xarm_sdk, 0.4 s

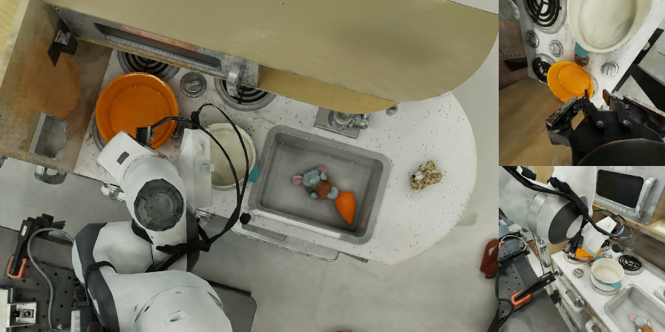R 527 1 103, 21 27 -94, -90 -32 -29, 39. Camera 482 -217 1335, 7 2 -100, 31 -95 0
arm.set_servo_cartesian([527.0, 1.0, 103.5, -163.0, 10.0, -67.3])
arm.set_gripper_position(379)

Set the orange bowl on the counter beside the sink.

arm.set_servo_cartesian([537.3, 20.5, 46.9, -163.1, 9.9, -67.2])
arm.set_gripper_position(383)
